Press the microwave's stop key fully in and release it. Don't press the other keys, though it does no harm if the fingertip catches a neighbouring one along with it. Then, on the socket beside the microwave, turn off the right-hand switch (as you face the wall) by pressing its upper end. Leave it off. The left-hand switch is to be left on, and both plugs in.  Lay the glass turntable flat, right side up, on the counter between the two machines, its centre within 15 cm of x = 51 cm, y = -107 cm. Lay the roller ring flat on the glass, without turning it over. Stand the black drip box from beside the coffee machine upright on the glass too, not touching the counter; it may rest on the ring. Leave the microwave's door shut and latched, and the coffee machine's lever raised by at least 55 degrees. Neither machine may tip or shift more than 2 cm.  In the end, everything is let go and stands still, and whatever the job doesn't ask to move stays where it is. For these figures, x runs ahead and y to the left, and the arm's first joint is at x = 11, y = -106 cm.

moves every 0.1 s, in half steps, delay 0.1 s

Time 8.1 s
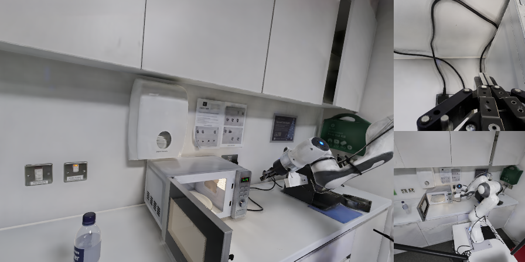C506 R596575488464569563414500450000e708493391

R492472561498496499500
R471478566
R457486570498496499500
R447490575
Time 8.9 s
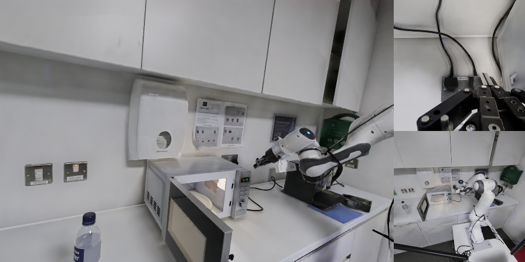C506 R591566511462567564414500449000e698492401

R442486578
R443486580
R443486580500496500500
R445486574502496501500
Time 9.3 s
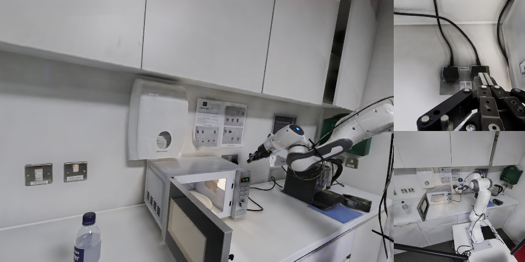C506 R584563525461566564414500448000e687493408

R455492552
R460494544
R466496537
R470494532
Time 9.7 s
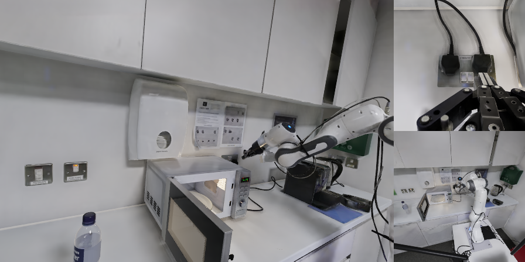C506 R579561534460565565415500448000e679495412

R472496526
R476498521498498499500
R480500516
R483502513
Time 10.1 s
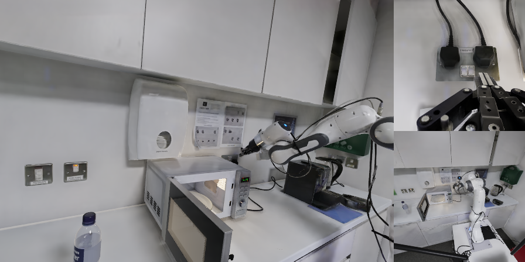C506 R576559539460564566415500448000e675497415

R484502511
R484502509
R483504507
R485506499
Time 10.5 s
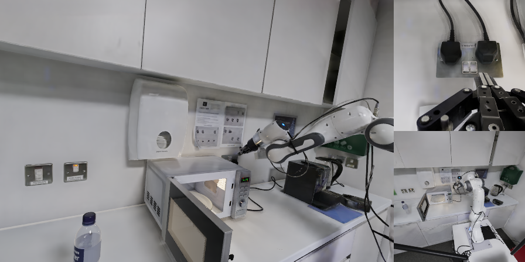C506 R575558542460563566415501448000e673498416

R489508494
R491508490
R494506487
R494506487
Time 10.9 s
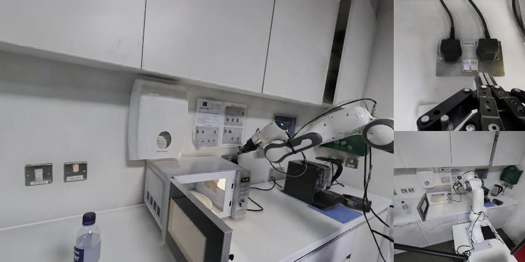C506 R574558543460563567415501448000e672498417

R494508485
R496508488
R497504491
R500502494
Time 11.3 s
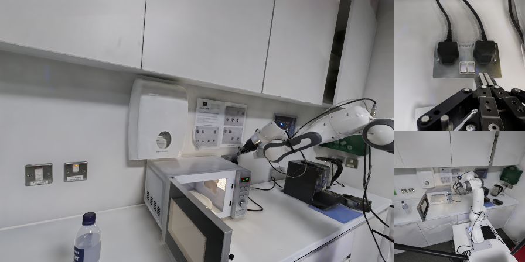C506 R573559542460564565415500447000e672498416

R503498497
R503498499
R503498499
R503498497
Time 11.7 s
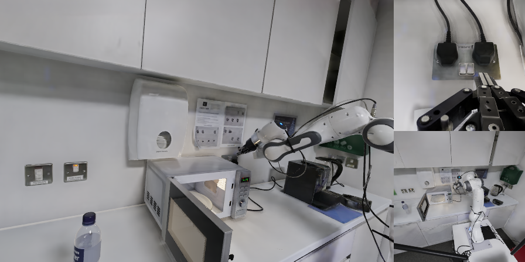C506 R573559542460565565415500447000e672498416

R501498496
R501498496
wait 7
R501516515
R500530532
R500542551
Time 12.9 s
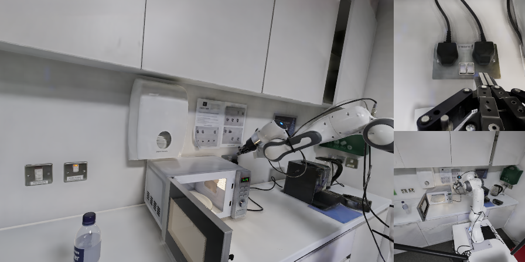C506 R574559542460565564415500447000e672498417

R495550564
R488548574
R481544576508500503500
R478530564508500503500
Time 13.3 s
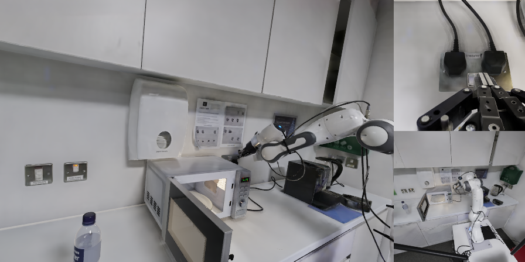C506 R576566547461567563415500447000e669500420

R476520557508500503500
R474512552507500504500
R473504550507500504500
R471502547507500504500
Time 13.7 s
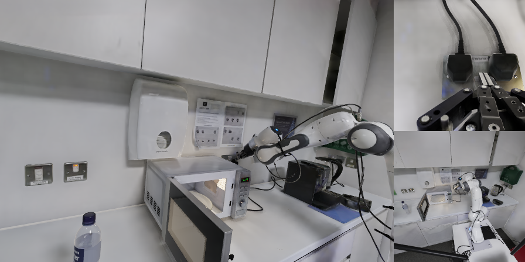C506 R574570552461567563415500447000e666503424

R476502540507500504500
R476502539505500504500
R476502539
R479502537
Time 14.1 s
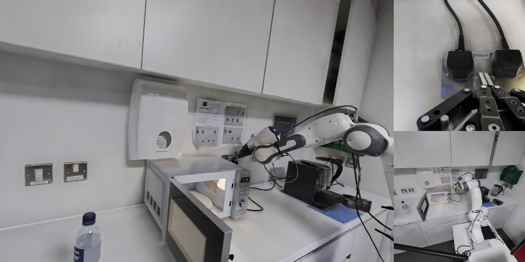C506 R572570556460566564415500447000e664505427

R479504537
R477506537
R478506535
R482506530
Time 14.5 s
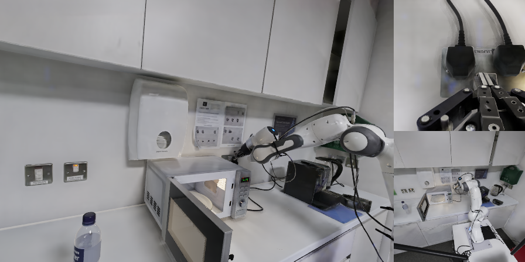C506 R571569558460565564415499447000e663506428

R485506527
R489504521
R489504520
R490504518
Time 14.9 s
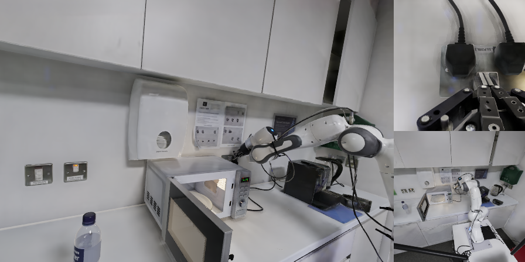C506 R570569559460565565415499447000e662507429

R490506518
R490506516
R492506512
R495502509
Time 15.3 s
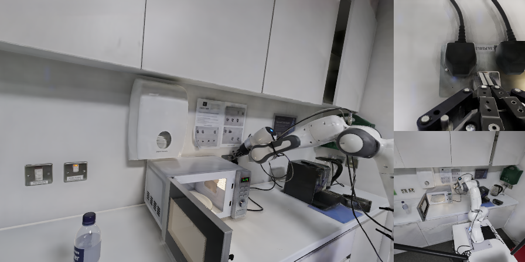C506 R570570560460565565415500447000e661508430

R495502509
R495502509
R495502509
R495502509
R495502509
R495502509
R495502509
R495502509
R495502509
R506502481503500499522
R518500453503500499522
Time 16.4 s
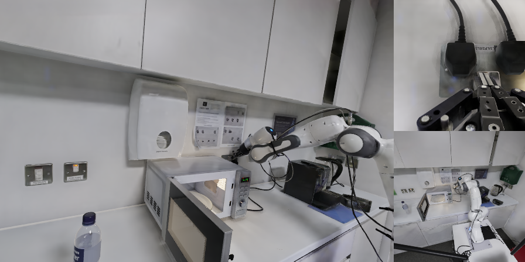C506 R569570560460565564415500447003e661508429

R531498426503500499519
R532496431502500501511
R542492413501500498500
R553492404502502494500
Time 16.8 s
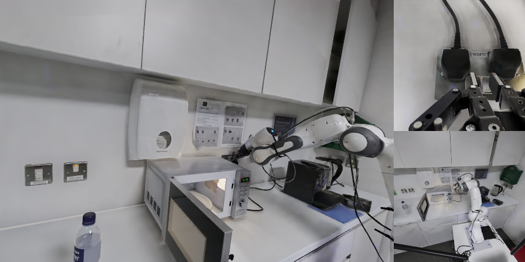C506 R570570555460565564416501446022e662506426

R564492393501502492500
R554494408
R558498403497502495500
R565502402496502492500
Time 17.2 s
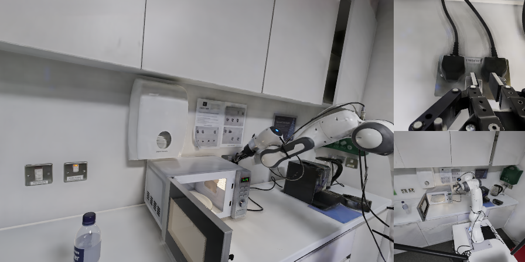C506 R575568545463566566416508446022e668500419

R570506391498502489500
R560506408496502492500
R562506405494502492500
R563508401494502492500
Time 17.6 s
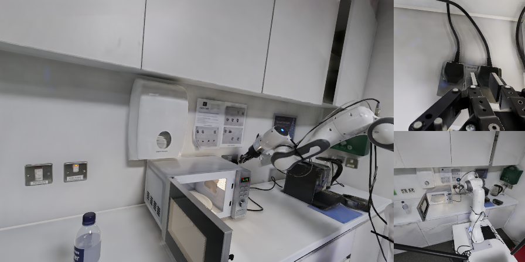C506 R580568536468567567417514446022e676496414

R566508391496502488500
R556508409496500494500
R556508403496500494500
R559510400497500491500
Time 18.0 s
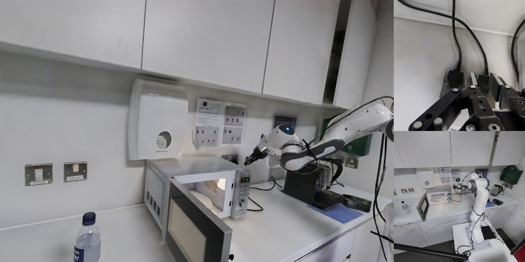C506 R586568526473569567418519446022e685494409

R563512388496500488500
R550510407496500492500
R553508404498500493500
R557510401499500491500
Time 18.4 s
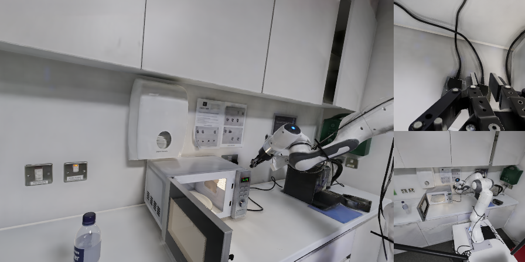C506 R592567515478572566420525446022e696492405

R560512391500500487500
R549510411500500494500
R546512408501498492500
R545518403504496489500
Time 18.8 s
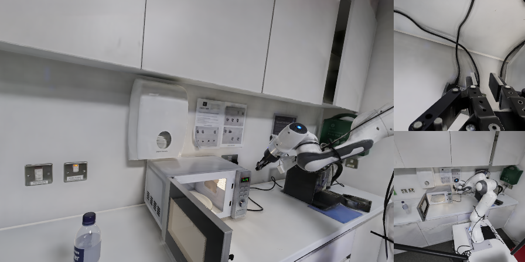C506 R597567505483573566422530445022e703492401

R543522390505494485500
R529526383508490482500
R518528384511488480500
R509532387513488481500
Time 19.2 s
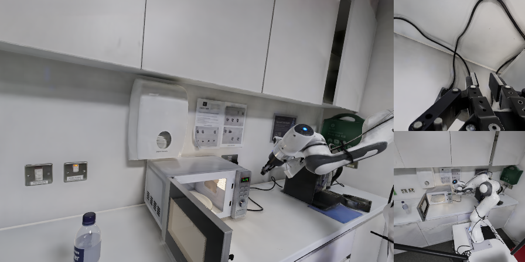C506 R599569491488574567428539443022e710493397

R495538397515486480500
R481540405515484480500
R472542415517482480500
R460544423517482480500
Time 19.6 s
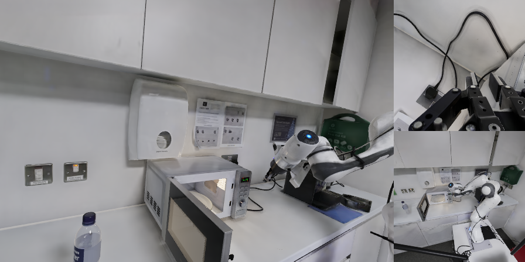C506 R595573475491571570440552439022e709493395

R453548432519482481500
R446550435519482481500
R461538459515488488500
R456534462515488488500
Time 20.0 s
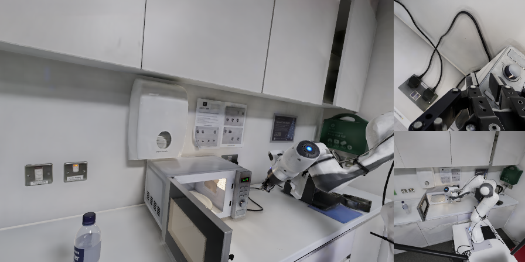C506 R589578465491567573452562438022e704492395

R450530460517486487500
R441534449520482486500
R454528461516486491500
R450530462516486489500
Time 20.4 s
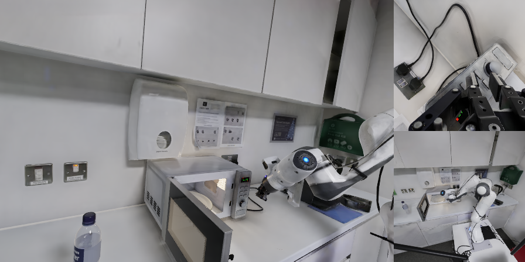C506 R582583457491564576462569438022e696492395

R446530465519484487500
R436534457522482486500
R450528466518486491500
R443530468520486492500
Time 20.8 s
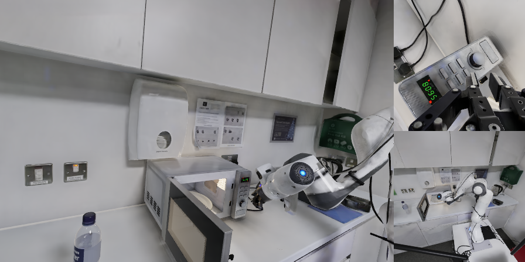C506 R573588450489559580475576440022e686492395

R437530473522484491500
R429534468525480489500
R419540466527478488500
R413542469529478489500
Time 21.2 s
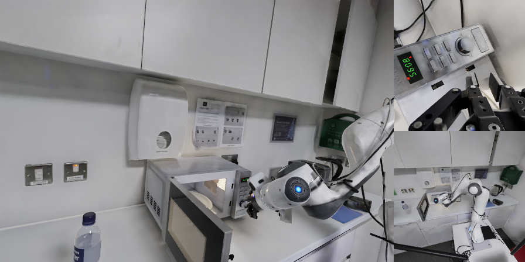C506 R564592445486553584487583446022e675495395

R412542473528480491500
R408542478530478493500
R407540481531478496500
R413538483528480497500
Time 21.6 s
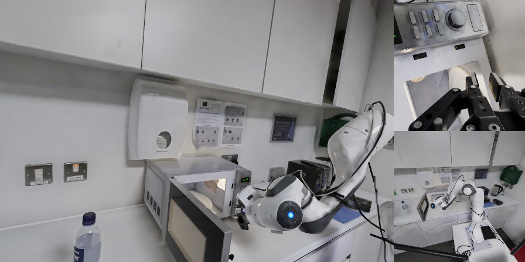C506 R554598441482544588498589455022e663499395

R434528488523484499500
R442520489521486501500
R449514489518486502500
R453510488518486504500
